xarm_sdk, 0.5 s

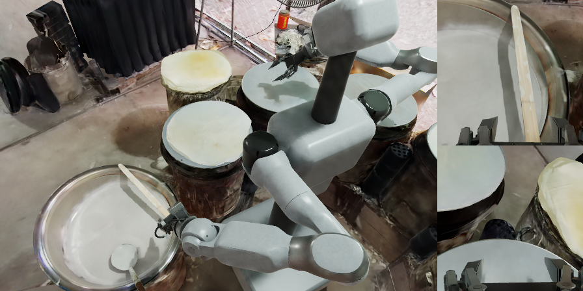R 480 -179 932, 38 63 -68, 92 -19 34, 67. L 94 496 810, 71 15 -69, 25 -97 5, 55. Camera -415 549 1785, 57 -29 -77, -44 -90 1
right.set_servo_cartesian([480.5, -178.6, 932.1, 153.8, -40.5, 95.9])
right.set_gripper_position(645)
left.set_servo_cartesian([93.9, 496.2, 809.8, 175.6, -46.5, 18.0])
left.set_gripper_position(531)

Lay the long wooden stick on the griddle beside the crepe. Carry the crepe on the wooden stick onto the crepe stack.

right.set_servo_cartesian([491.9, -110.5, 946.9, 151.2, -35.1, 111.8])
right.set_gripper_position(599)
left.set_servo_cartesian([69.3, 480.4, 786.9, 176.6, -46.6, 17.7])
left.set_gripper_position(526)
